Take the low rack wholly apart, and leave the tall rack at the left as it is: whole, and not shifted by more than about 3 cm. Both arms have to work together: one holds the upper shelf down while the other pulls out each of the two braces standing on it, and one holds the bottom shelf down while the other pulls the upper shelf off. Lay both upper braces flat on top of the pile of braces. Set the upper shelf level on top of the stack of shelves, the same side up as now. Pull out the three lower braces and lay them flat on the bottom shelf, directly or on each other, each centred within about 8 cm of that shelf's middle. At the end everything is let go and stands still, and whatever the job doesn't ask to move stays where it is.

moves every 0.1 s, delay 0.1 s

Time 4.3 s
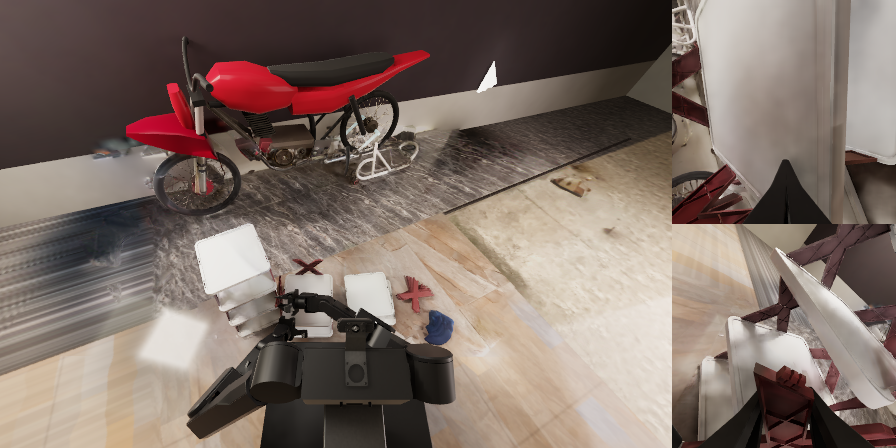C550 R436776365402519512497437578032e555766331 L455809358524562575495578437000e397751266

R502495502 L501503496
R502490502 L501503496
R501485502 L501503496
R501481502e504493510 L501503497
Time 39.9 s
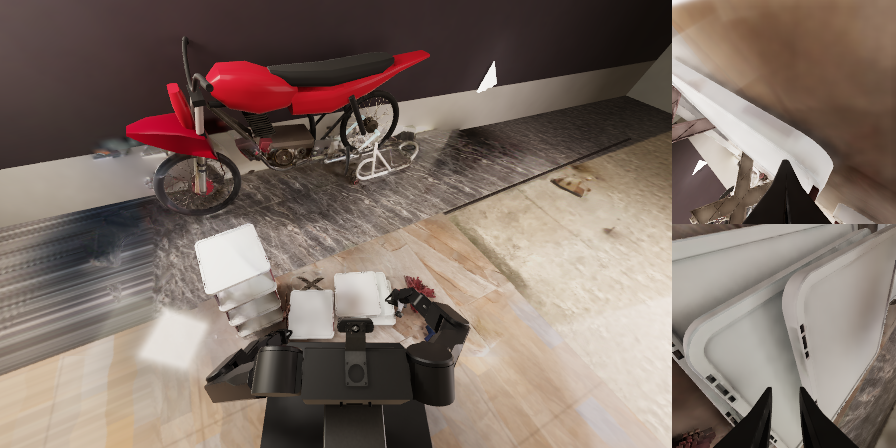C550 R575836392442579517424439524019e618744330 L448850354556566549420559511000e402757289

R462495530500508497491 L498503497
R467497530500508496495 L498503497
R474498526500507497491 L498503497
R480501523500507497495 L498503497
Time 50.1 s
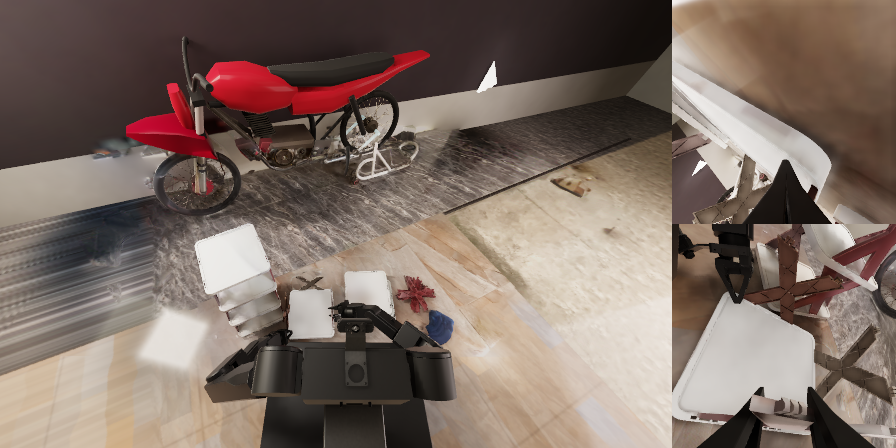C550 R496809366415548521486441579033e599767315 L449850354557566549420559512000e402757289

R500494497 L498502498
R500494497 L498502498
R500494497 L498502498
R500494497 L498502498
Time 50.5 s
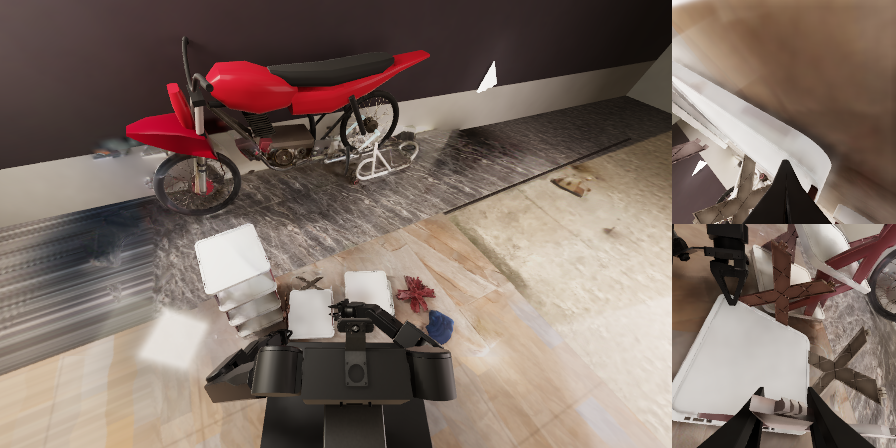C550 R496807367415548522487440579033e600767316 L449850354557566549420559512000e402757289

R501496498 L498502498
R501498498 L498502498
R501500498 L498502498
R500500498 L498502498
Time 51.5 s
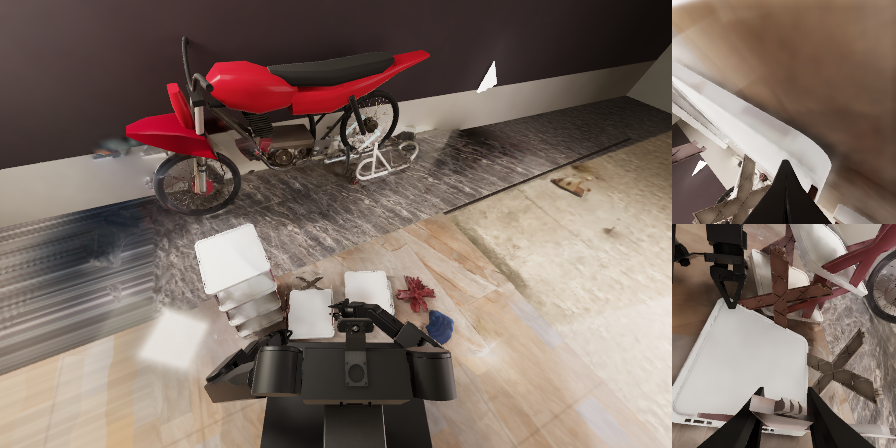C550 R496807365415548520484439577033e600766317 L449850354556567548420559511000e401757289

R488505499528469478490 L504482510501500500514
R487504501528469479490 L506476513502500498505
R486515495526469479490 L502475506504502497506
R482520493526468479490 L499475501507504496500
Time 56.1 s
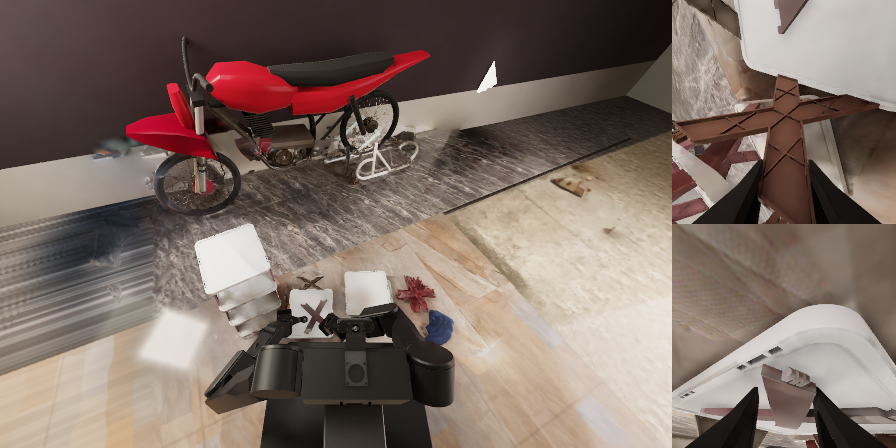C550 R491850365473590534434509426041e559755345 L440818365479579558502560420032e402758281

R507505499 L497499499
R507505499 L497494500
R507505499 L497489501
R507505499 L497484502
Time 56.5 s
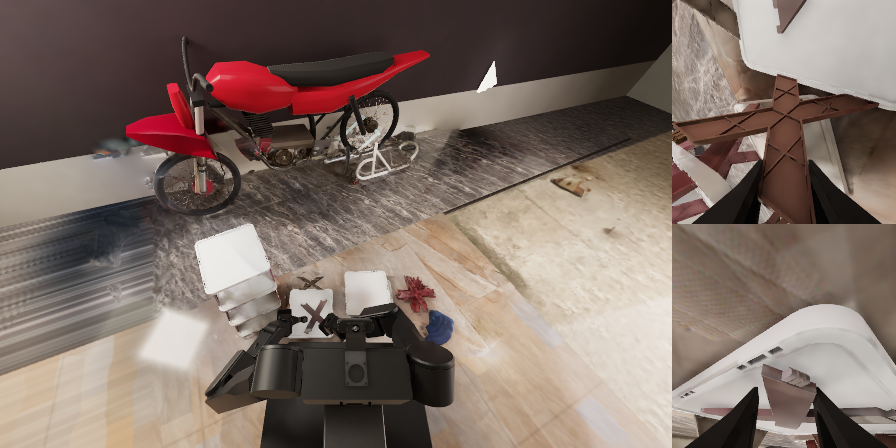C550 R491850365473590534434509426042e559755345 L440818365479579557502559419032e402758281

R507505499 L496478502
R507506499 L497471504
R507506500 L498476505503500500490
R507505500 L501486505503500499490
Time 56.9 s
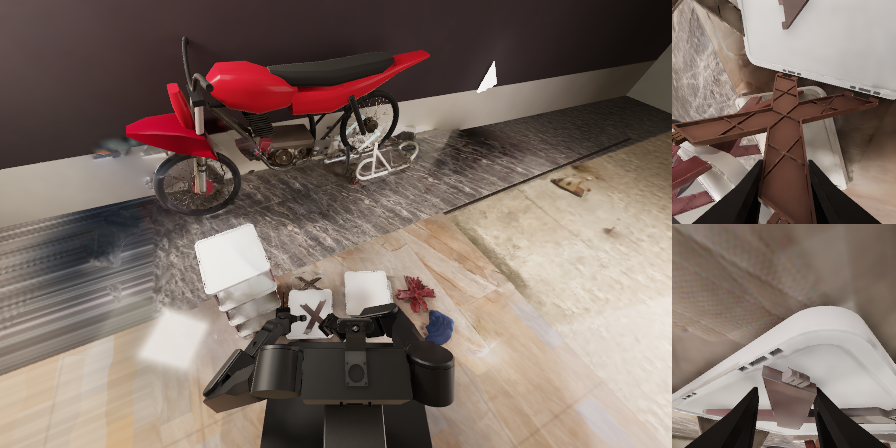C550 R491850364473590534434508425042e559755345 L439813365477580556502558419032e401757281

R507505501 L502494501
R507505500 L502495500
R507505500 L502495500
R507505500 L502495500
R507505500 L501496500
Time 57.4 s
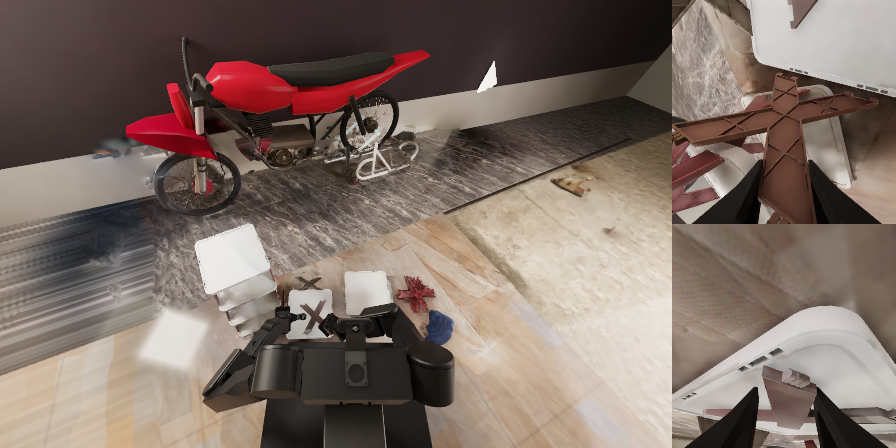C550 R491850364473590534434508425042e559755345 L439812366478579557502559419032e401757281

R507505500 L500498499
R507505500
R507505500
R507505500
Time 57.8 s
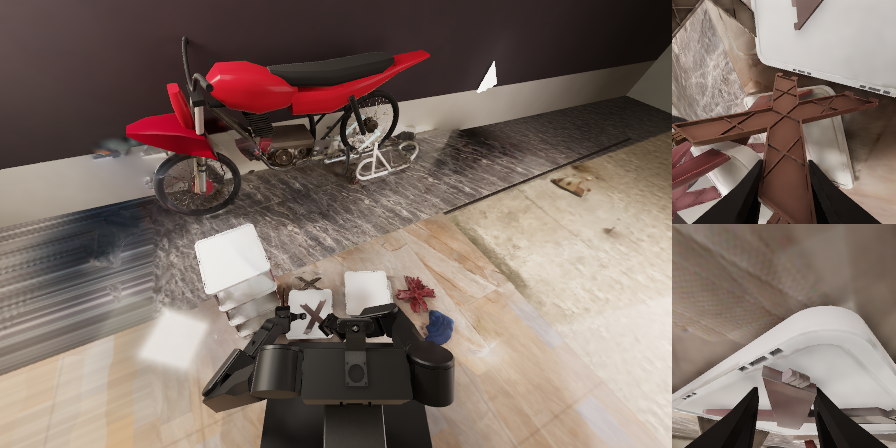C550 R491850364473590534434508425042e559755345 L439811366478579558502560420032e401757281

R507505500
R507505500 L516497504501500488490
R507505500 L532494509503501476490
R507505500 L536494515503498469490
R507505500 L538499514500495464490
R507505500 L526510516496491464490
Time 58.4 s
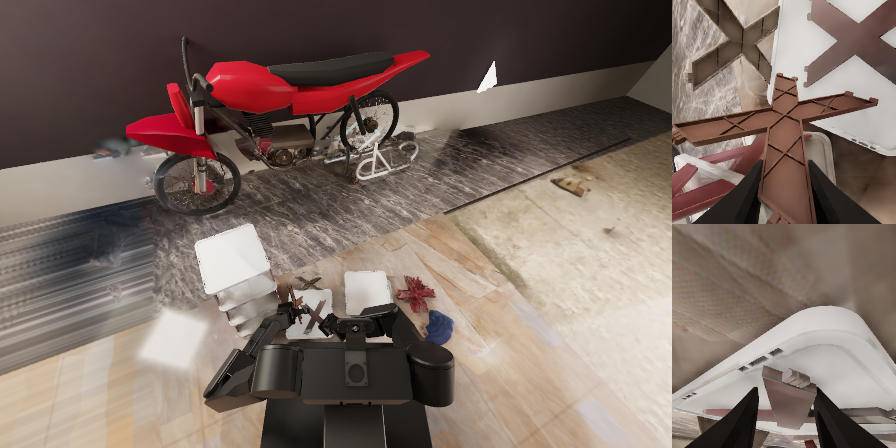C550 R491850364473590534434508425042e559755345 L452807370509579561524557422032e402758280

R507505500 L513521516491488465490
R507505500 L509531522487487467490
R507505500 L514532530486488467490
R507505500 L514530532489491475490
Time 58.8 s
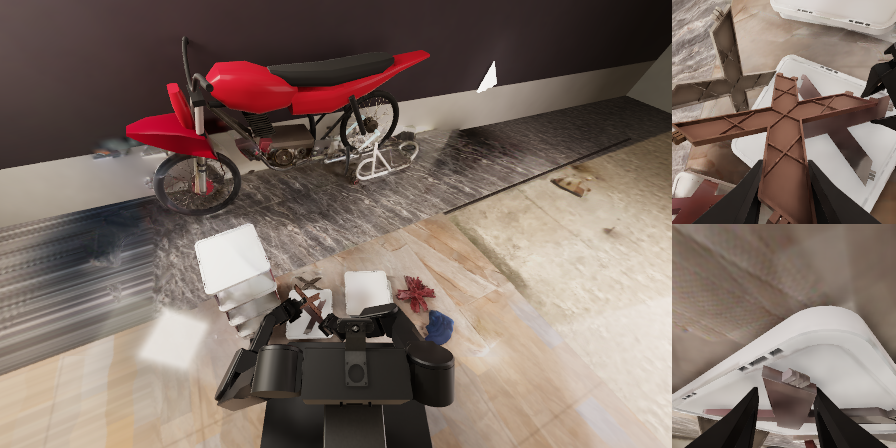C550 R491850364473590534434508425042e559755345 L462812376543572554557525422032e409764281

R507505500 L509531526491493483490
R507505500 L505534512493496490490
R507505500 L503535506495498496490
R507505500 L500534498494500503490
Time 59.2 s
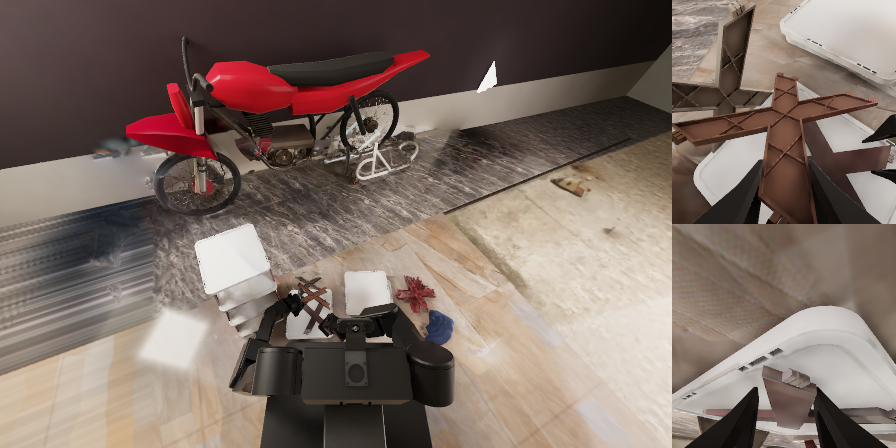C550 R491850364473590534434508425042e559755345 L466821385555565553567504426032e416768290

R507505500 L499531496492500506490
R507505500 L498526495491500509490
R507505500 L496525495490499511490
R507505500 L495529492488499512490
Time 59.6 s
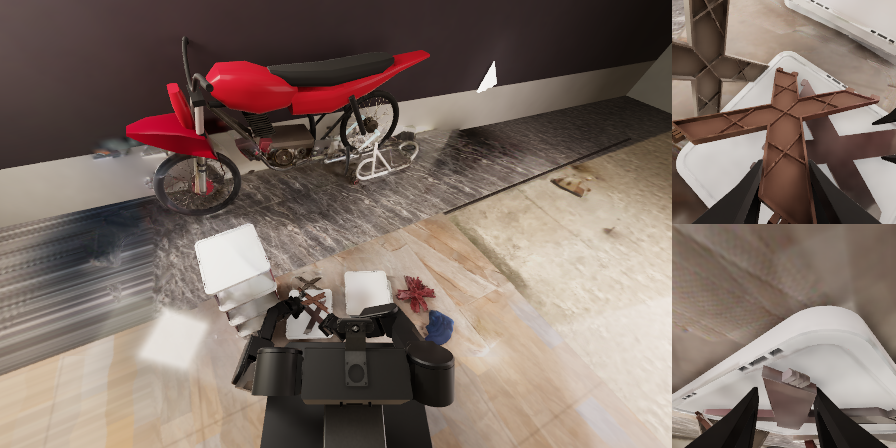C550 R491850364473590534434508425042e559755345 L464829384548574547567503426033e417768293

R507505500 L494534488487500512490
R507505500 L495534488487500513490
R507505500 L497534489486499513490
R507505500 L498533489486499512490
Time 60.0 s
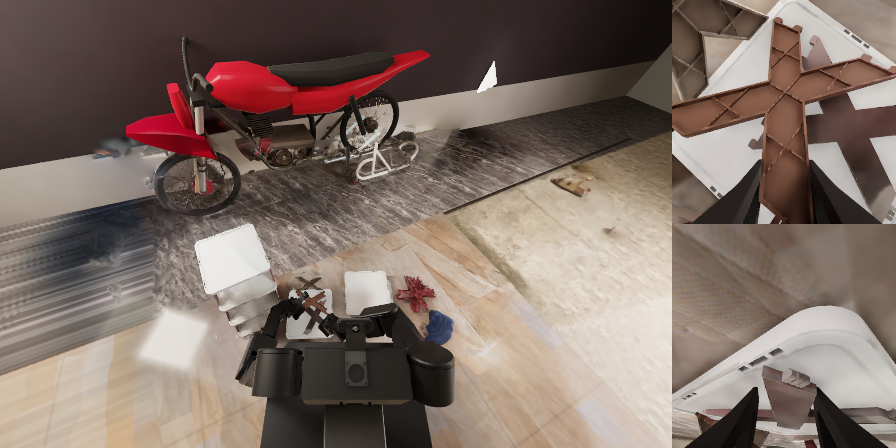C550 R491850364473590534434508425042e559755345 L461838381534587536567504426033e420769297

R507505500 L497532490487500512490
R507505500 L500523493491501508490
R507505500 L502514494495501503490
R507505500 L502508495
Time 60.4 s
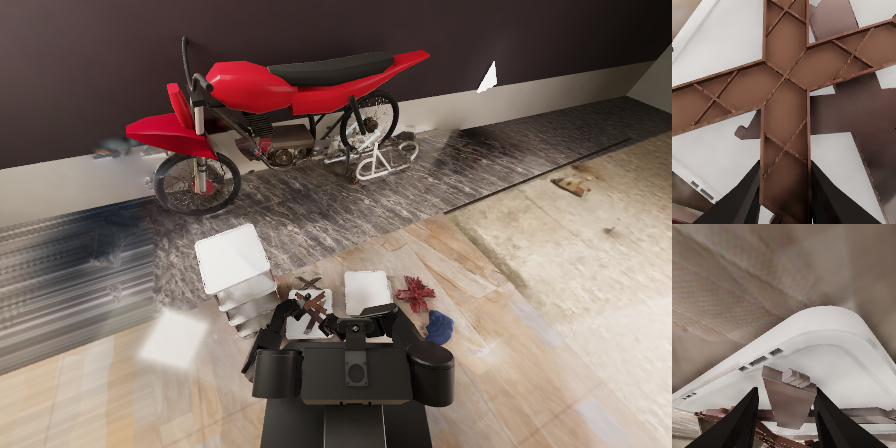C550 R491850364473590534434508425042e559755345 L459846380523594525568503427032e424770301

R507505500 L502507496
R507505500 L502507496
R507505500 L502507496
R507505500 L502506496
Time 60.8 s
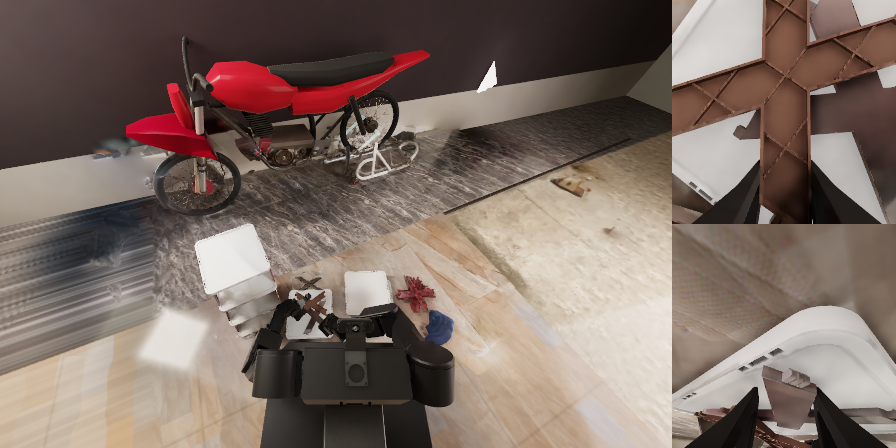C550 R491850364473590534434508425042e559755345 L459846379522594524568503426032e424770302

R507505500 L502504497
R507505500 L501502499
R507505500
R507505500
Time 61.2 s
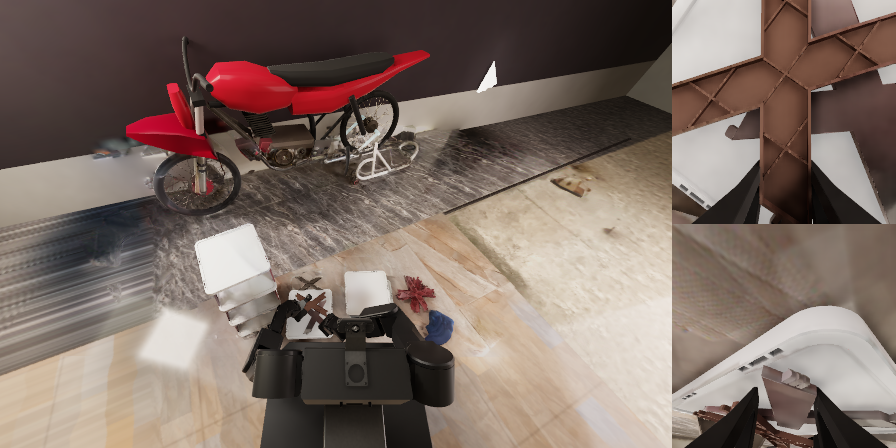C550 R491850364473590534434508425042e559755345 L460847379522595523567502426032e424770302

R507505500
R507505500 L500499500500500500514
R507505500 L500499500500500500513
R507505500 L499484499501500500517
R507505500 L497468498501500500508
R507505500 L500459505507504502509
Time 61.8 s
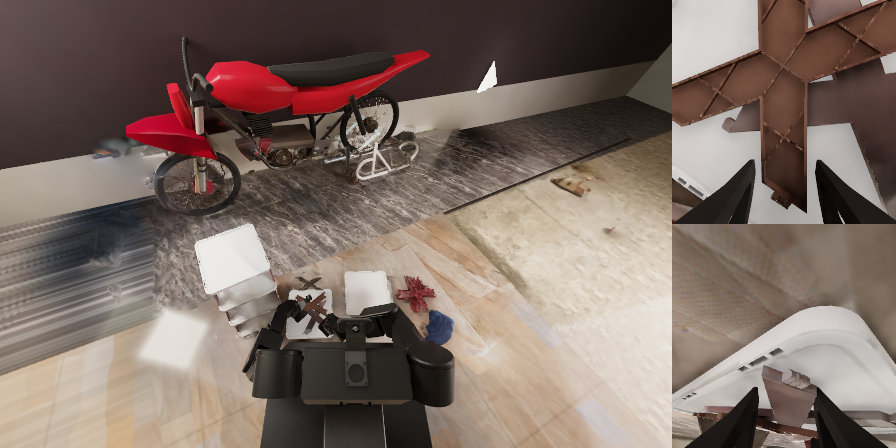C550 R491850364473590534434508425042e559755345 L459846377520596520567502426047e424770302

R507505500 L496464506510508508506
R507505500 L498466509515515516513
R507505500 L504463513519521522510
R507505500 L508462514520524522511
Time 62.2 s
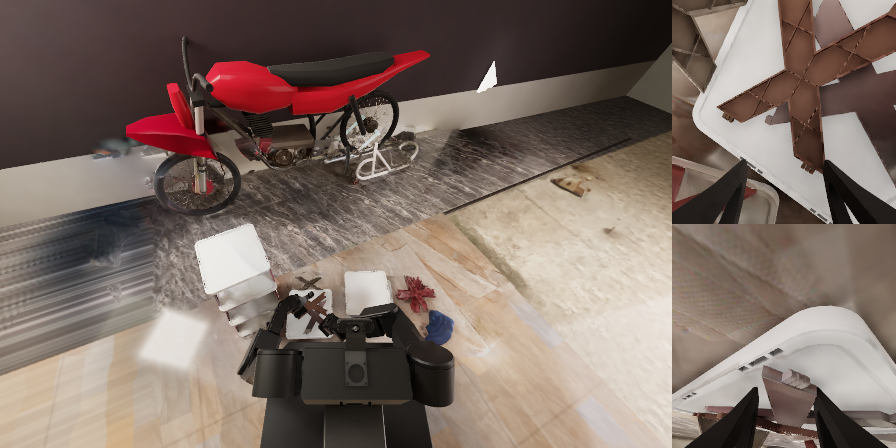C550 R491850364473590534434508425042e559755345 L457833382506594532553524419059e420768300

R507505500 L508462518521525522507
R507505500 L504466519520525523506
R507505500 L504465523521525523500
R507505500 L504469523521526523500
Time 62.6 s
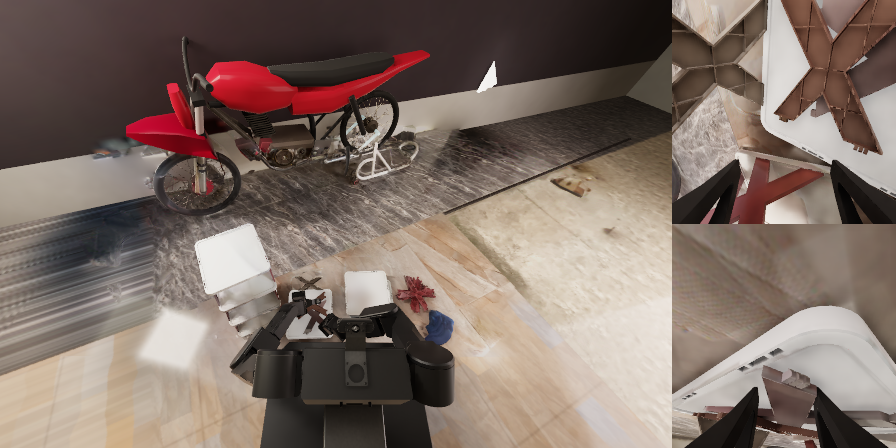C550 R491850364473590534434508425042e559755345 L458823388489582557508558419069e415764303

R507505500 L504476518520526522500
R507505500 L501482516520525522500
R507505500 L500486515519524522500
R507505500 L498494514519524522500
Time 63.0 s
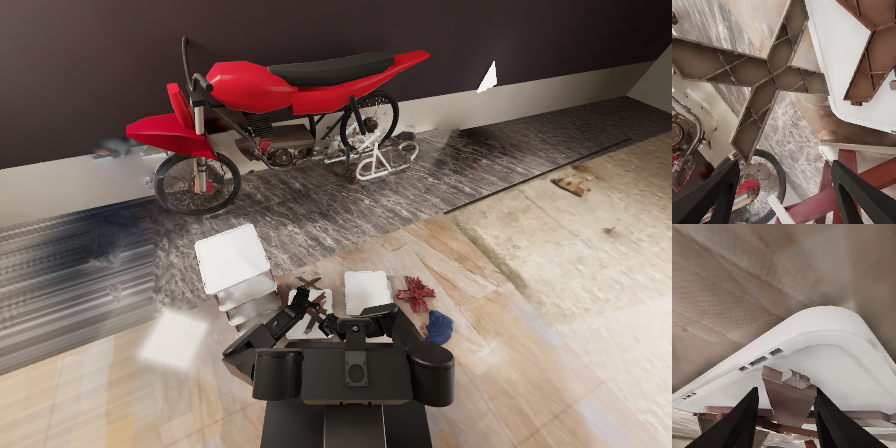C550 R491850364473590534434508425042e559755345 L459815396491556583459573446069e409758310

R507505500 L493502514519523522500
R507505500 L486511512518522522500
R507505500 L485514513518521522500
R507505500 L484511509509510514500
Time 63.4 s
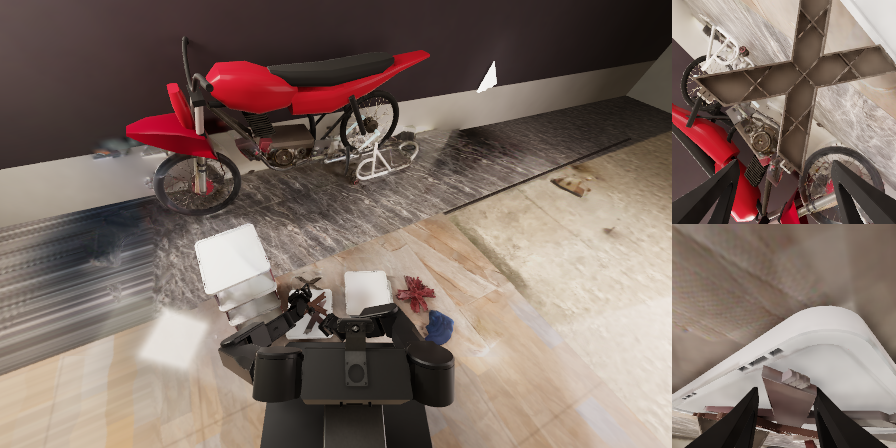C550 R491850364473590534434508425042e559755345 L461813402513527596425566492069e408754315

R507505500 L484507506501500505500
R507505500 L495498502
R507505500 L497496502
R507505500 L497497502
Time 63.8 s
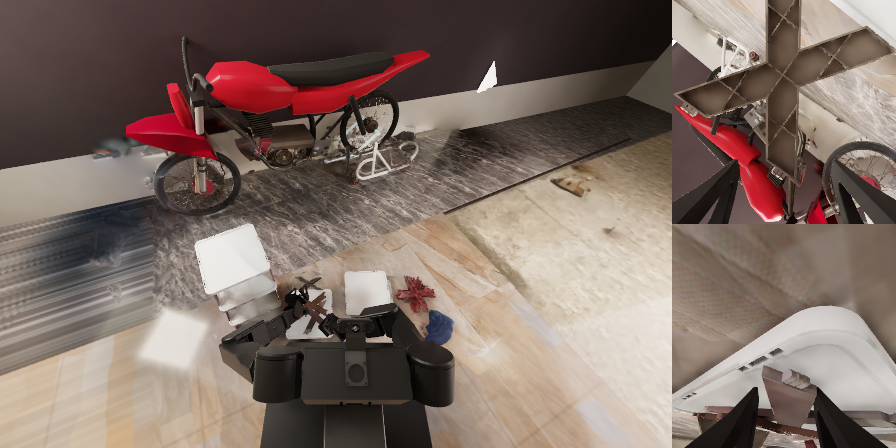C550 R491850364473590534434508425042e559755345 L458816403516524596419559499069e408753317

R507505500 L497497502
R507505500 L497497502
R507505500 L498497502
R507505500 L498497502
R507505500 L499497502
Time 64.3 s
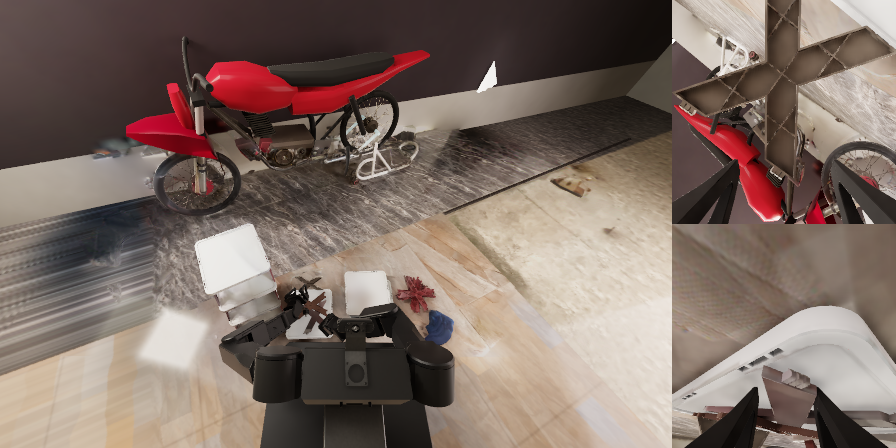C550 R491850364473590534434508425042e559755345 L458816403516524596420559498069e408753317

R507505500 L500498501
R507505500
R507505500
R507505500
R507505500 L501501509
R507505500 L503503519
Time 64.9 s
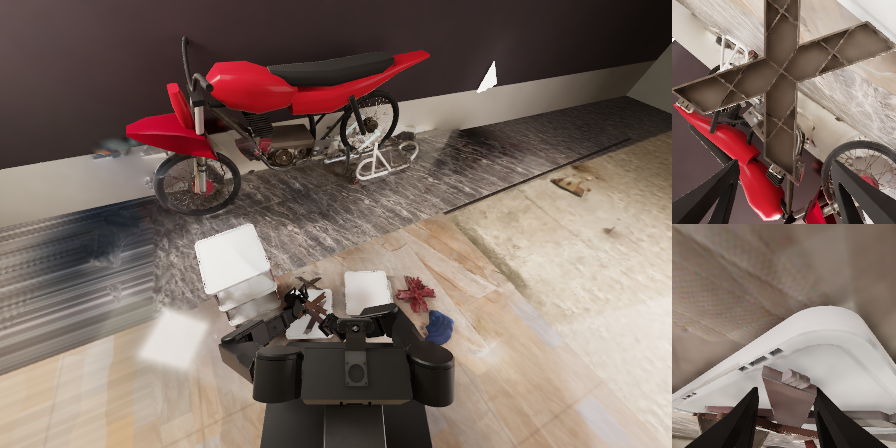C550 R491850364473590534434508425042e559755345 L457816403515523596420560498069e408752318

R507505500 L503505526500500501496
R507505500 L506506526
R507505500 L503508523499500501494
R507505500 L502509522
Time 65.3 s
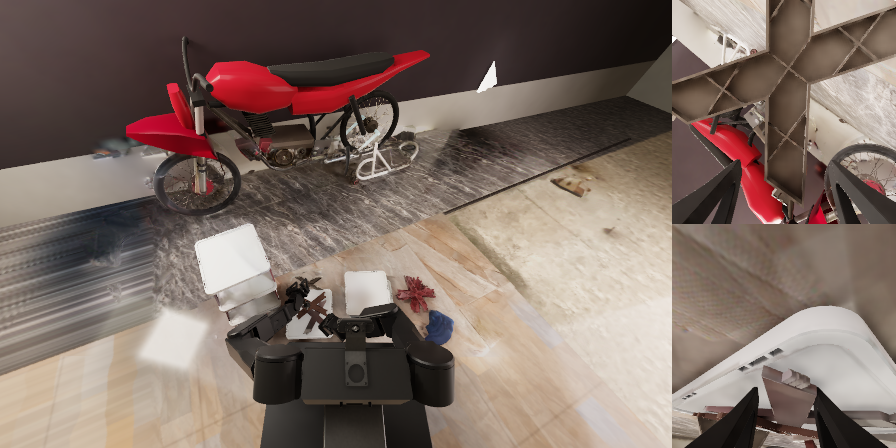C550 R491850364473590534434508425042e559755345 L459816413516523596420560499065e412753323

R507505500 L501507513500499501460
R507505500 L501505505500499501460
R507505500 L501505498499500500460
R507505500 L501505498499500501469
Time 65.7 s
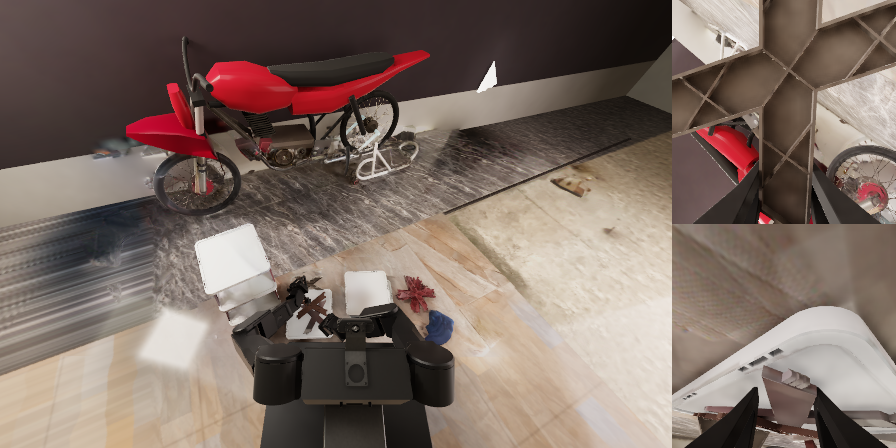C550 R491850364473590534434508425042e559755345 L459817417516523596420560499032e416753326

R507505500 L500505498499500501470
R507505500 L501505498499500500470
R507505500 L501499499
R507505500 L501494500
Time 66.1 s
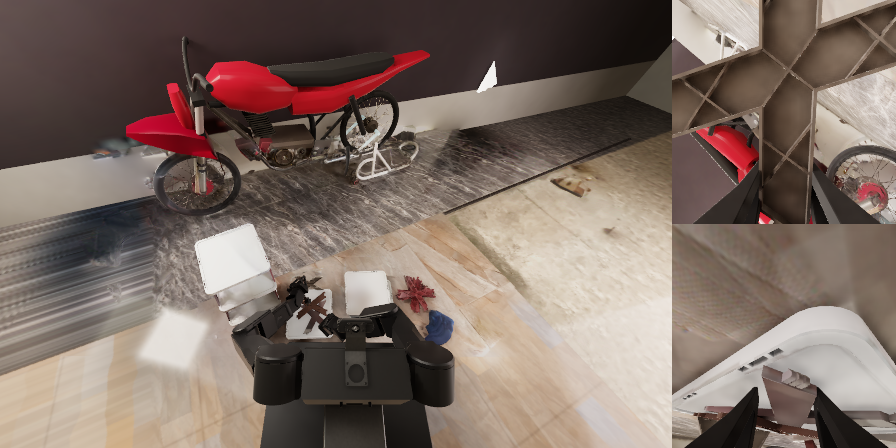C550 R491850364473590534434508425042e559755345 L459817417516523596420560499032e416753326

R507505500 L502488501
R507505500 L502485501
R507505500 L503477502
R507506500 L505470503
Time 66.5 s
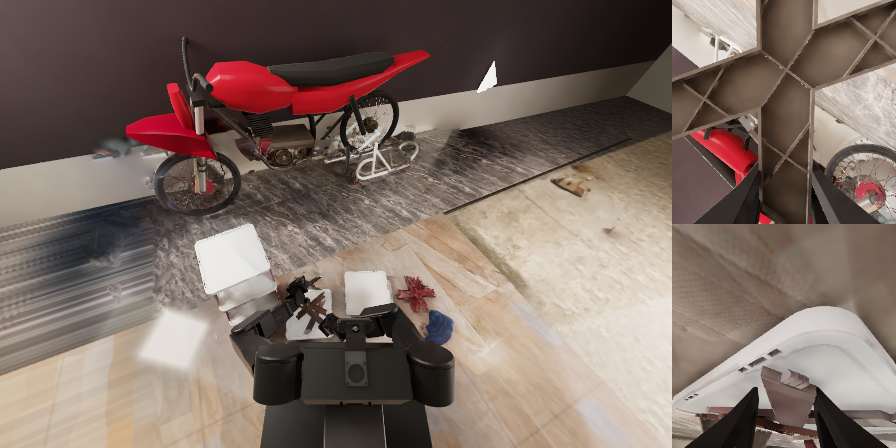C550 R491850364473590534434508425042e559755345 L458816417514526596418558496032e414752325

R508506501 L506473504503502498490
R507505501 L507481504503502498490
R508505501 L506492501
R507505501 L504495500
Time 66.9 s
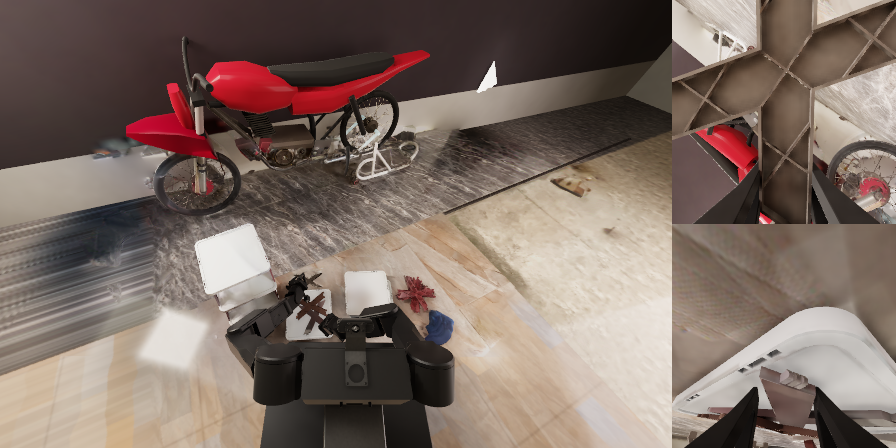C550 R491850364473590534434508425042e559755344 L458810418514524596419558497032e412750325

R507505501 L504495500
R507505501 L504495500
R508505501 L503495500
R507505501 L501497500
R507505501 L500498500
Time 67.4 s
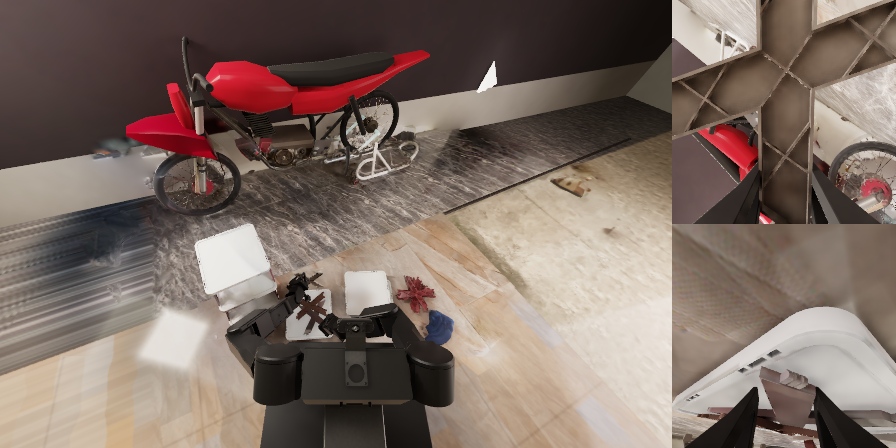C550 R491850364473590534434508425042e559755345 L459809418515524596419559498032e411750325

R507505501
R507505501
R507505501
R508505501
R507505501
R503500504 L497494490492491487490
R498495507 L495488479483483475490
R494491509 L501485469482482471490
R488486512 L506498461481482471490
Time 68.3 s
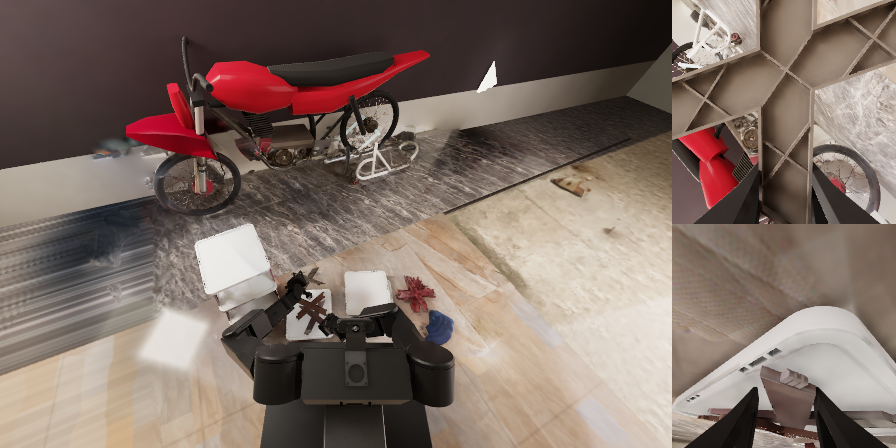C550 R491850364475591533434508425042e558754345 L455805416504536593437573475032e408750321

R485482513 L507511462480480473490
R481478513 L506518464479479475490
R487477509 L506528465477478477490
R494476504 L509535463476478478490
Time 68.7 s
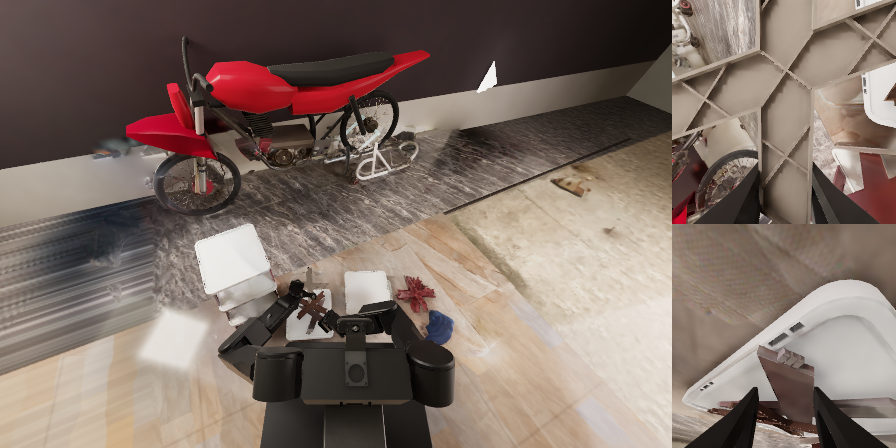C550 R491847368478591534433511426042e559752347 L455809402495562578479576438032e407755311

R507473501500499502507 L506540464476477479490
R523472503501500501507 L503543465475476480490
R533467505501499501511 L500547465473475481490
R534462501501498502508 L498549464472474482490
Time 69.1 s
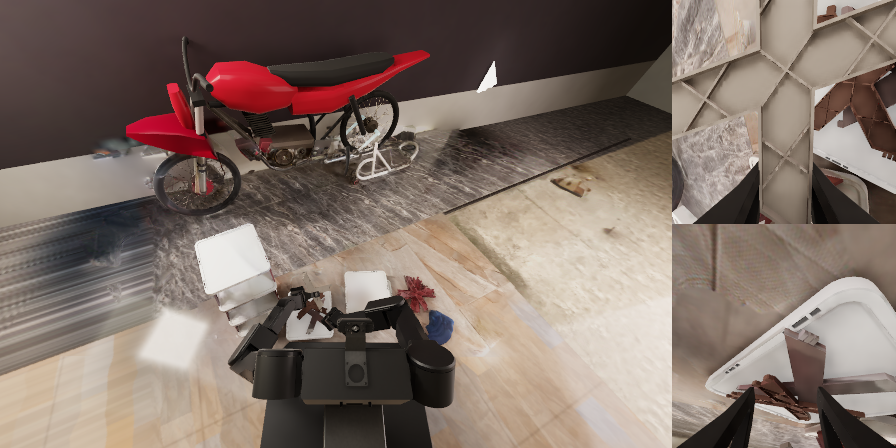C550 R498839368478592533432511427049e567748350 L458819391497585553523552418032e415764305

R533458500501497503512 L499548465473474483490
R534459497501497502508 L501548465473475483490
R532463498501497502510 L502545471479482487490
R528465498501497502506 L500544476485489493490
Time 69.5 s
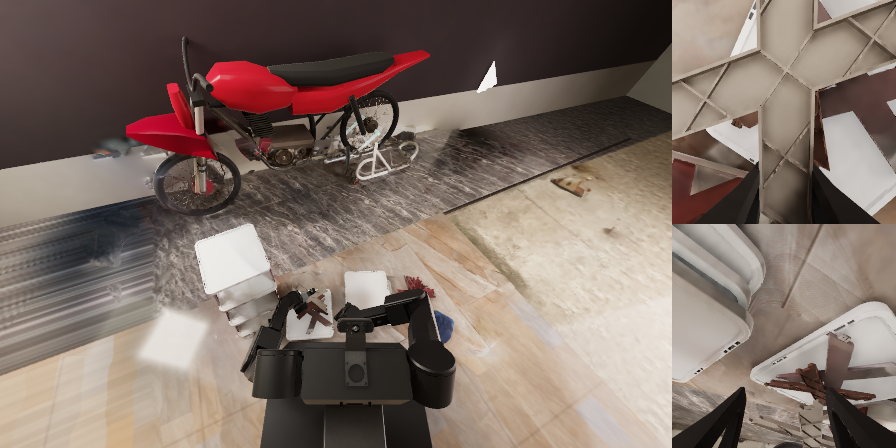C550 R515827369478592534432511427062e586739354 L459832382508597524559515421032e423770302

R521471499501498502507 L500539482491495497490
R514475499501498502500 L502534488495497498490
R504484499 L502522490496499500490
R497490501 L504513492496500500490
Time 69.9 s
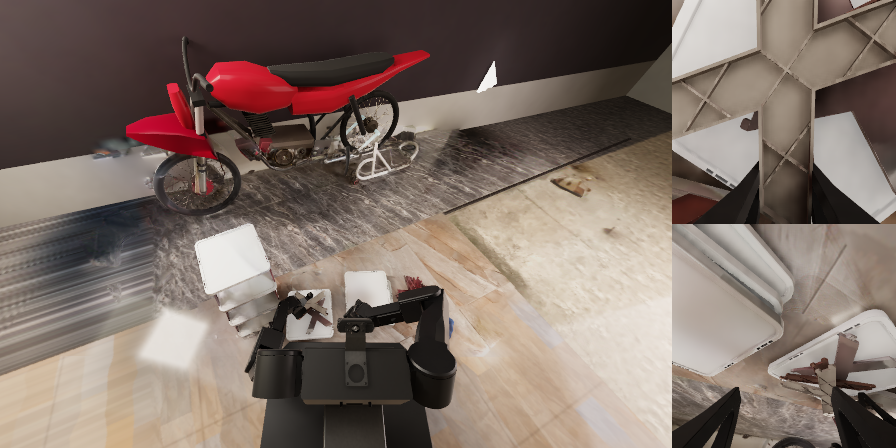C550 R525819368477592533432510427070e597732354 L458844378511598516565505424032e426771302

R493494501 L505505497
R494494501 L505505497
R493494501 L505505496
R493494501 L505505496
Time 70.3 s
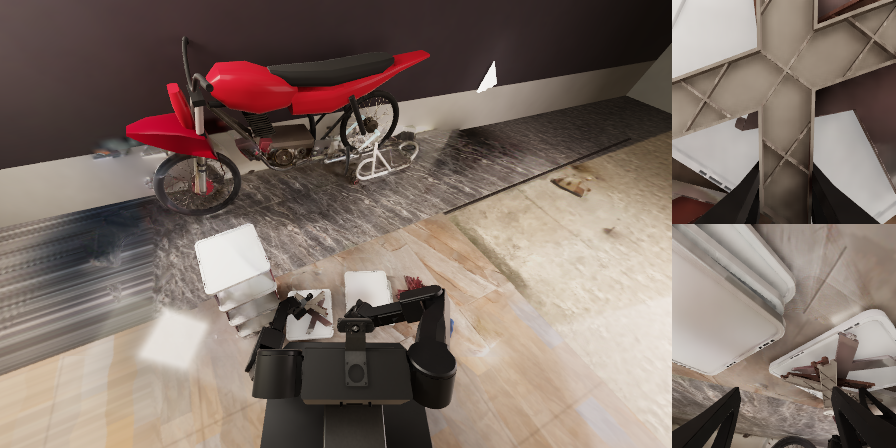C550 R526818368477592533432510427070e598732354 L458845377511598515566504425032e426771303

R495495502 L504504497
R496496501 L502503498
R497498500
R497499500
